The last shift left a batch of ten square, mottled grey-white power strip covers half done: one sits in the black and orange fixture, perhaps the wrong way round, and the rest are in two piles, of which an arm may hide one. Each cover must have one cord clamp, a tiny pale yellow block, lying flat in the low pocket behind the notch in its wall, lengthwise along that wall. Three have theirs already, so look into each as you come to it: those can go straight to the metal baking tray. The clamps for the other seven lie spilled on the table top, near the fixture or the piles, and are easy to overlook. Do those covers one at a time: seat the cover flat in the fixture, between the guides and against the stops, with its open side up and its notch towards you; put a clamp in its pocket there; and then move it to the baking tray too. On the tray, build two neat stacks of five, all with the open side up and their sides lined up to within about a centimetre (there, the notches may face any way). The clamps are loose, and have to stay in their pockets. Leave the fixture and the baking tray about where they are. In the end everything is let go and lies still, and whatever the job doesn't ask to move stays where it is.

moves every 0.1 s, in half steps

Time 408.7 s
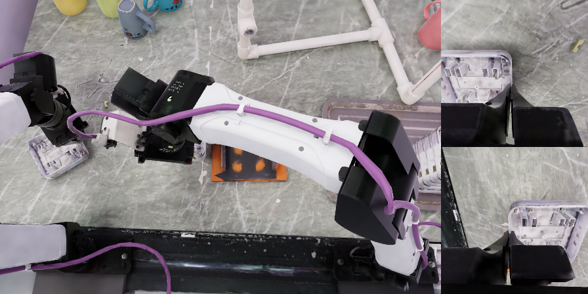C571 R475648296463593499503503600002 L413669316479594526583503555003

R658386504506586503499 L583432484506552499499
R688440500502598499499 L610438471505568497499
R698474502501608497499 L636448456502584495499
R687478510506614503499 L649460442497592495499
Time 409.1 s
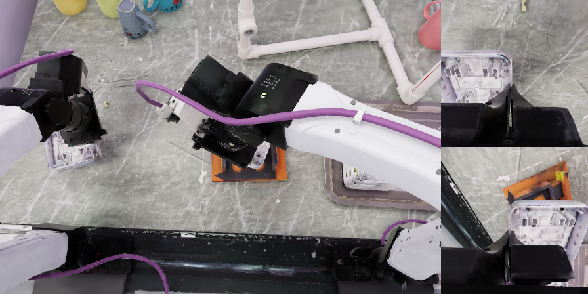C571 R505641293469594511545504589002 L431660312489593535597503523003

R676478516511616508499 L652468431494596497499
R677480518514616508499 L654470428492598498499
R681488516514616504499 L653468429492596498499
R684498514513616502499 L654460435494594497499
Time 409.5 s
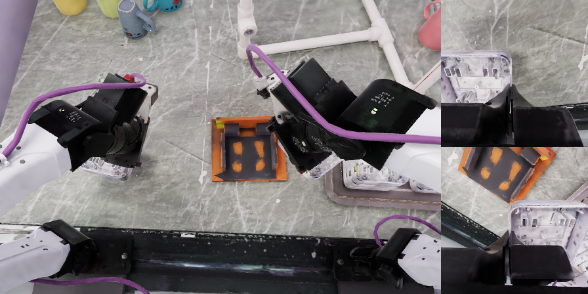C571 R533640294478593529585503553002 L455657299505595531595505471003

R683510508508608498499 L657452445497594495499
R682518502505602497499 L660454445497594495499
R648522498504582495499 L658462451495594496499
R617524496503566494499 L659468457495596496499
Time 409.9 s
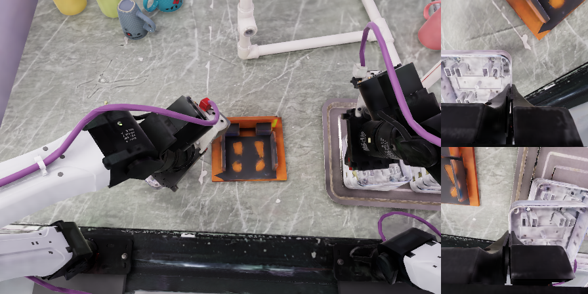C571 R559643294494593537600504506002 L478653290517596524570505428003

R570520498502540492499 L661476477495598496499
R539514501503524494499 L662484487498600497499
R521504504505512493499 L649492500497592495499
R514498508508510493499 L634498503499586494499
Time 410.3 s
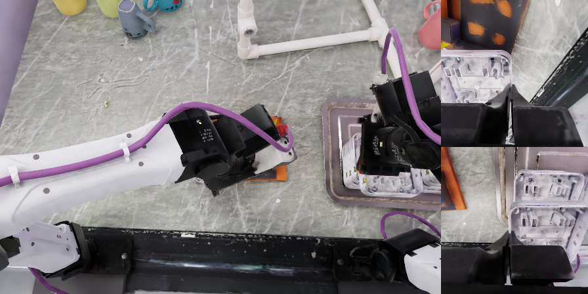C571 R564647293499594535600503496002 L501653287523597513530505405003

R513492511509508495499 L600504504498566492499
R513492511509508495499 L577508503498552492499
R513492511509508495499 L550510500497534490499
R512492509509508495499 L541510500497522490499
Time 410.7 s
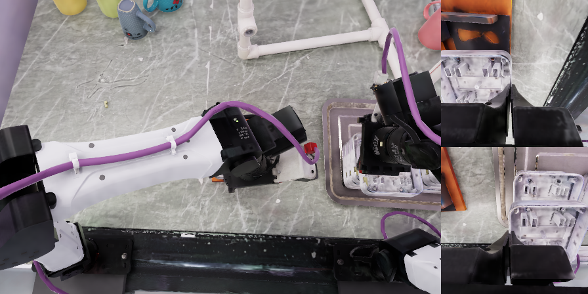C571 R564647293499593536600502495002 L508657288522597507508505400003

R509492509507508496499 L537504500498512488499
R508494507505506497499 L537502500497508486499
R505498504 L533498498497506486499
R502498503 L530496497498506488499
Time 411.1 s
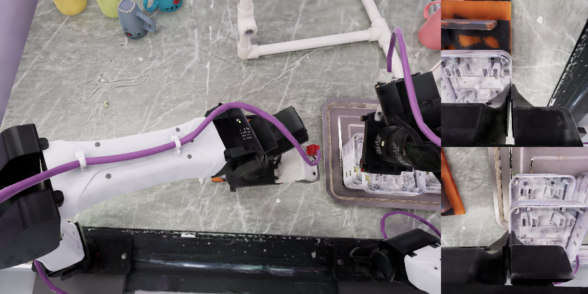C571 R565646294502592538600501492002 L509658289523597507506506400003

L528496496496506489499
L525496495496504489499
L523498496496504489499
L521498497497504490499
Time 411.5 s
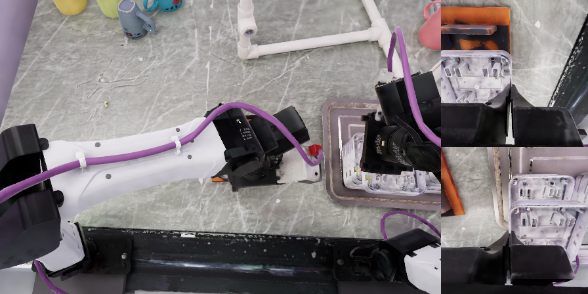C571 R565646294502592539600501492002 L511658288526596506505505400003

L515498498497502495499
L508500498
L504498500
L503496501
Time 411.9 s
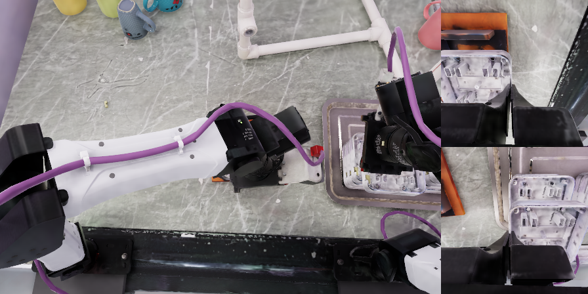C571 R565646294502592539600501492002 L512659288527596504504503400003

L504492503
L504492503
L504492503
L503494501
hold
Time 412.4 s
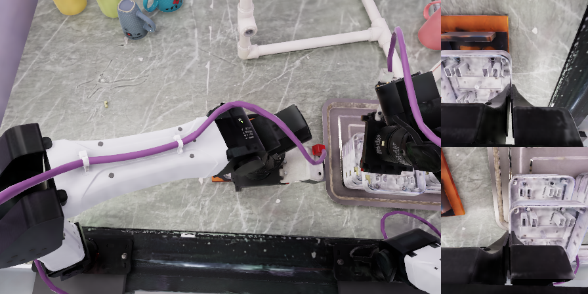C571 R565646294502592539600501492002 L513658288528596504504504400003

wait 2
R500500504 L495502503
R500502512 L494504506500498500499
R499506523 L494512506499498498499
R500508532 L493520504
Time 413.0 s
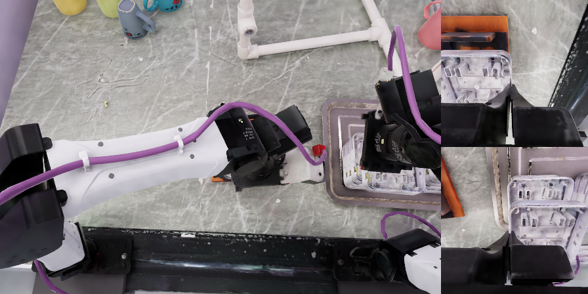C571 R566647295503593538600500491002 L513658288528596505504504400003

R498510538 L496526500498500497499
R496510541 L496532500497502495499
R494510535503494501499 L500530500497502495499
R492510527503494501499 L506524503498500492499
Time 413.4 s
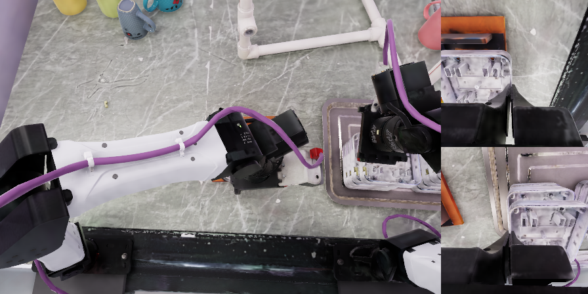C571 R566650299504593536599500490002 L513661287530595504503503400003

R494508517504494503499 L512516505499502494499
R495510512504494503499 L514514501
R497510506 L510514501
R498514501 L510512501
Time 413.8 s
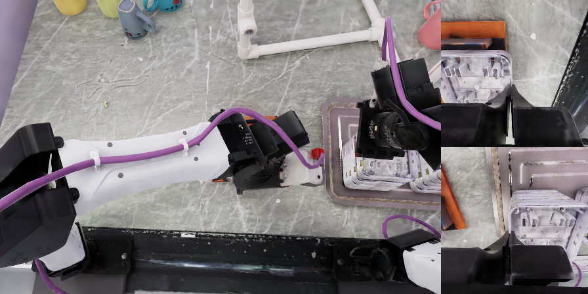C571 R565650302503592539600501491002 L514662288530595503503502400003

R500516496 L509506504
R501516493 L509500504
R500514491 L509500504
R500514491 L509500504
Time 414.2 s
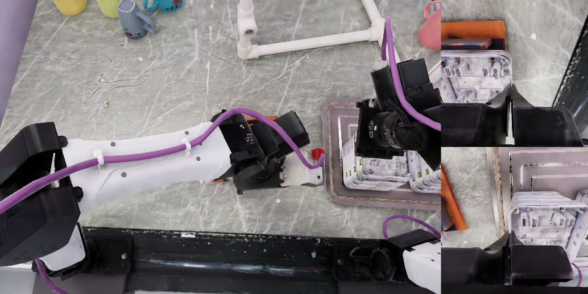C571 R565650302502592540600501491002 L514663288530595503503502400003

R500514491 L509500504
R501512493 L508500502
R500506496 L506500503
L507500501
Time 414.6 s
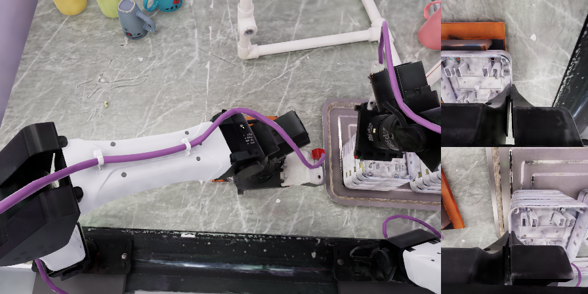C571 R565651301502592538600501493002 L515662288530595503503502400003

L507500501
L507500501
L505500502
L505500502
L507500501
L507500501
L505500502
L505500502
R500500500500502500529 L505502502
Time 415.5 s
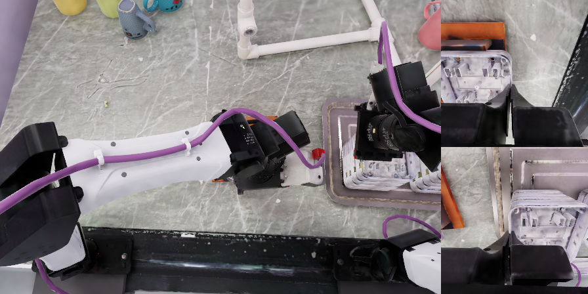C571 R565652301502592538600501493004 L515662288530595503503502400003

R500500500500502500529 L505504502
R500496500500502500524 L503508505500500496499
R500490500 L500514509500498496499
R502476499 L499522510
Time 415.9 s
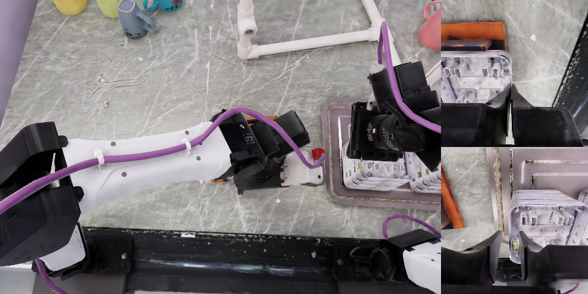C571 R565652301502592538600501493030 L515663288531595502503502400003

R502462499 L497528511502498495499
R505440502 L496532514502498495499
R507420505 L493532516503498496499
R518412508 L492528518
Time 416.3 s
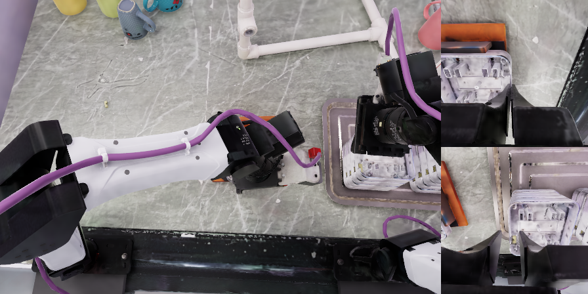C571 R566645302502592539600501491030 L515666288533594502504501400003

R526418502 L490524519
R530434497 L490520519
R529448495496494497500 L487516518
R518466492495494498500 L488512516
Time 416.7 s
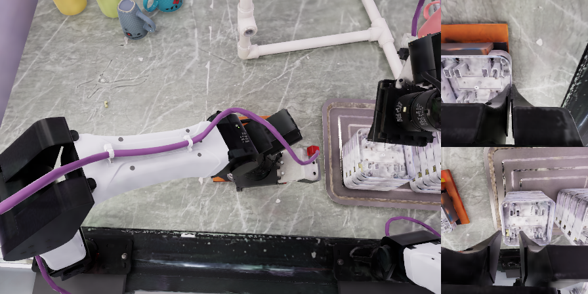C571 R571637304503592540599501489030 L515667290534594502504500400003

R508478493495494498500 L487510514
R499482494497494499500 L486508512
R496482497 L488508511
R497480499 L488508511
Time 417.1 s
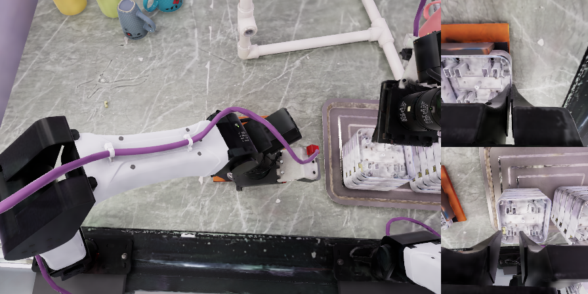C571 R572637303504593537600500490030 L515668290535594502503501400003

R496480500 L487508510
R497482502 L488506507
R497490499 L488504502
R497496499 L488502500
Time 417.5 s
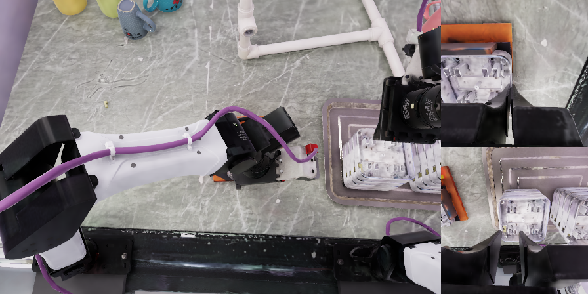C571 R572634303503592538600500491030 L515668291535594502503501400003

R499498498 L488502500
L488502500
L488502500
L490502499
L490502499
L490502499
L490502499
L490502499
L490500499
L490500499
L490500499
L490500499
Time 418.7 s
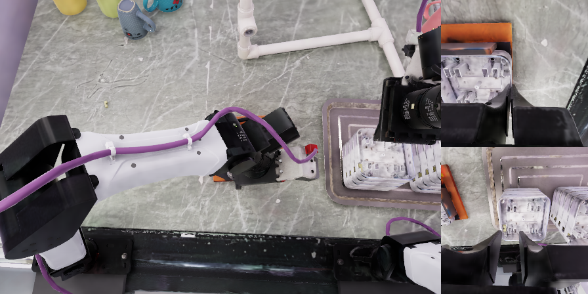C571 R572634303503593538600500492030 L515668291535594502503501400003

L490500499501498502529
L491500500501498502529
L495498498501500502524
L511488496497502495500
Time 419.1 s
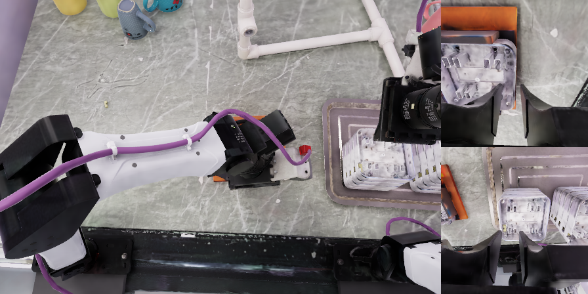C571 R572634303503593538600500492030 L511670292530595506505504400031

L518484492495502491500
L519484494497502490500
L519484494497502490500
L518482495498502492500
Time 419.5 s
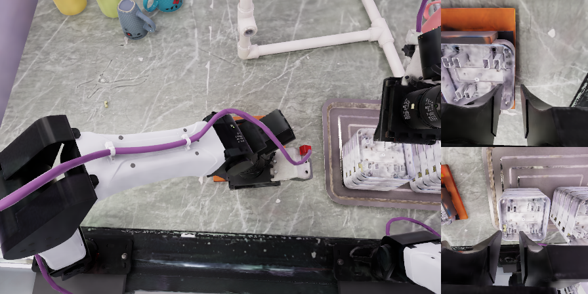C571 R572634303503593538600500492030 L512670292531595505505503400031

L516480496499502494500
L512470498
L507464496
L502450495
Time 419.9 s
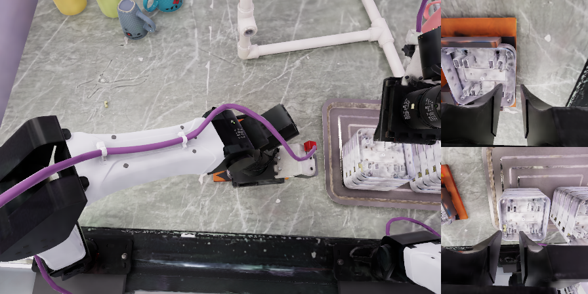C571 R572634303503593538600500492030 L514665292534594505505504400031

L499440494
L481440499497500504500
L466446505497498506500
L430468526495496512500
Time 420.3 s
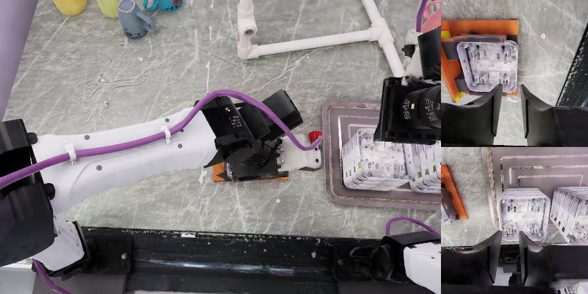C571 R572634303503593538600500492030 L513655293535593505506504400031

L399484545495492519500
L364506564495490524500
L341522573495490528500
L325536572493492529500
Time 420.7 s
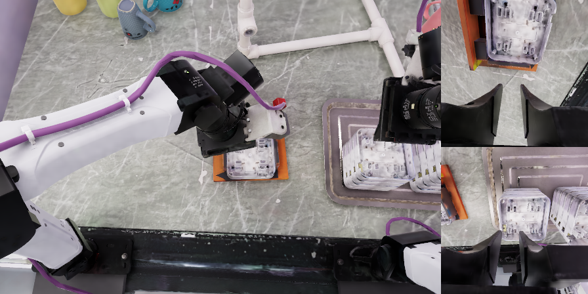C571 R572634303503593538600500492030 L495653306528596508515503401031

L322540572492494532500
L324540571492496532500
L327538571492498532500
L324542571488500532500
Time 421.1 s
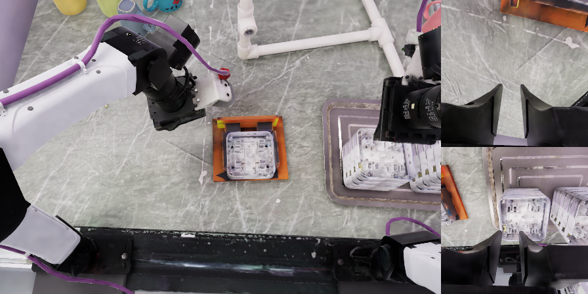C571 R572634303503592538600500492030 L469655320518598509525505403031

L323546569485500534500
L328550569483500535500
L334544572484500532500
L356544562486502528500
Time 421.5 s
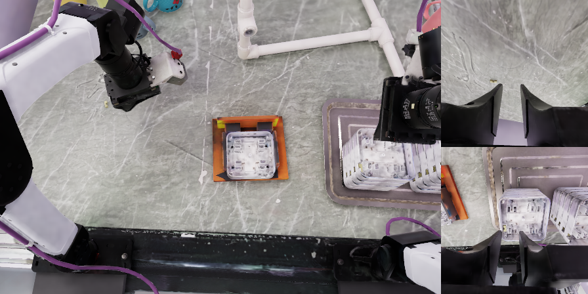C571 R572634303503592538600500492030 L443659334505600506531504405031

L373548552486502524500
L413556528486506519500
L441558513485506515500
L469552501488508511500
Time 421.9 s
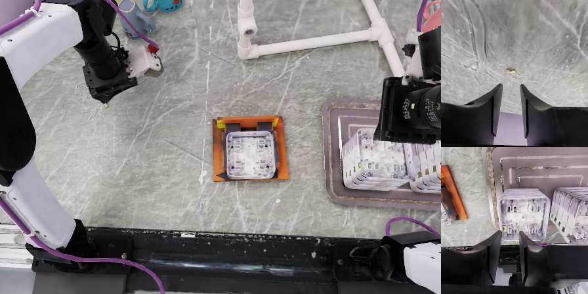C571 R572634303503592538600500492030 L430665339499600503532503405031

L481544499491506509500
L487536498492504507500
L488532495492504507500
L488532491490502506500
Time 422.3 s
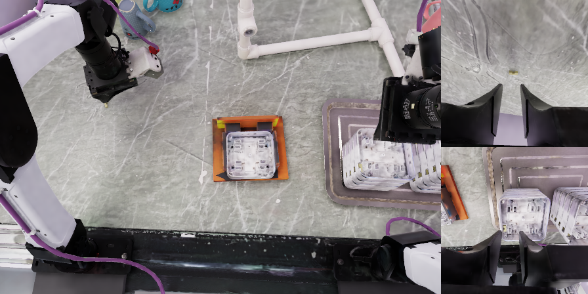C571 R572634303503592538600500492030 L429666340498600504531504405031

L490532490490502506500
L489532488490502506500
L490532490490502506500
L490528490491502505500
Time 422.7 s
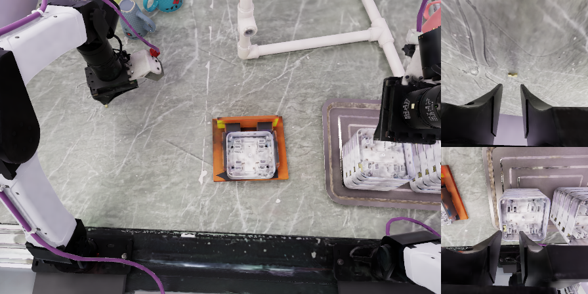C571 R572634303503592538600500492030 L429668340497600501530502405031

L491518491493500504500
L494506494
L497502495
L500502496
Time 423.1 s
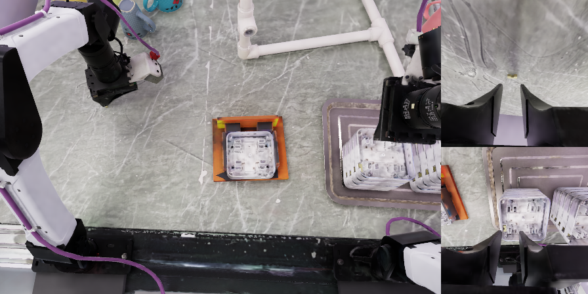C571 R572634303503592538600500492030 L428669340496600500530501405031

L502502495
L502502495
L502502495
hold
hold
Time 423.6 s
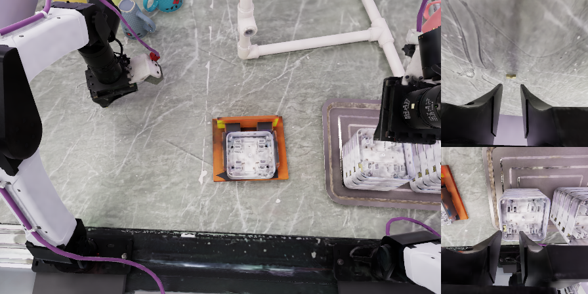C571 R572634303503592538600500492030 L428670339496600499530500405031

hold
L503502501502502499500
L503504501
L501508502502504499500
L503510505502506499500
L504514507503508501500
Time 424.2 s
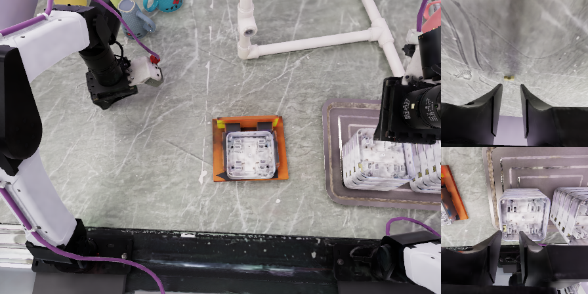C571 R572634303503592538600500492030 L428671338495600499529500404031

L508520507502508499500
L507522505502508499500
L506520506502506499500
L504514507
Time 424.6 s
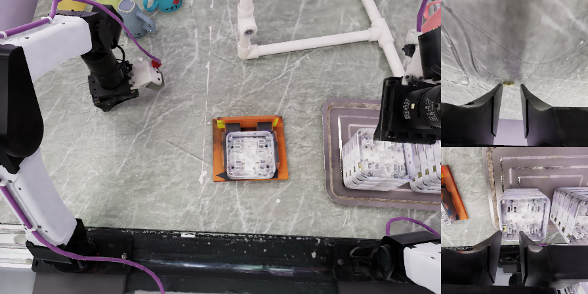C571 R572634303503592538600500492030 L428674338495600499527500404031

L504508507
L506506506
L506504503
L506502503
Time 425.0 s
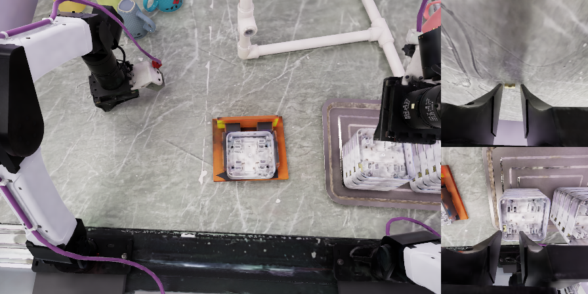C571 R572634303503592538600500492030 L428675339496600499527501404031

L505502504
L504502503
L504502503
hold
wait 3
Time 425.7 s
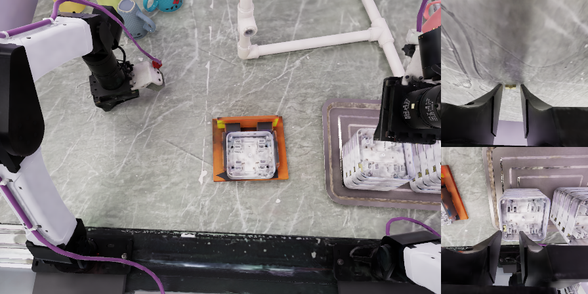C571 R572634303503592538600500492030 L428675339496600500527501404031

L501500502500500500479
L501500502500500500479
L500500500500500500486
L500498500500500500494
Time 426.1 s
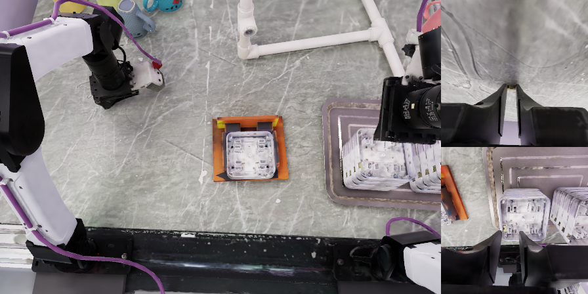C571 R572634303503592538600500492030 L428675339495600499526501404016

L501496502501500502494
L501498502500500500494
L501498502500500500504
hold
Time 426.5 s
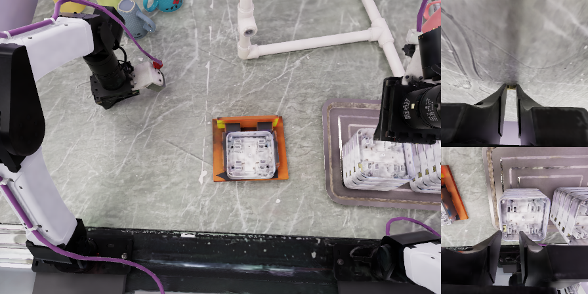C571 R572634303503592538600500492030 L428675339495600499526501403016

L499494503
L499490503
L501474502
L503460501
L523442492500490500500
L543428478500480500500
L584422458502464499500
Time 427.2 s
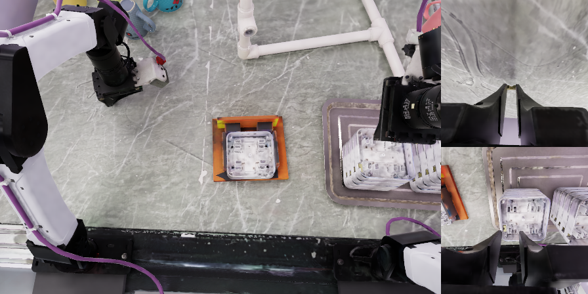C571 R572634303503592538600500492030 L432671339495600498529500404016

L611418440502448499500
L635420427503432498500
L649426419502420499500
L654430414501410497500
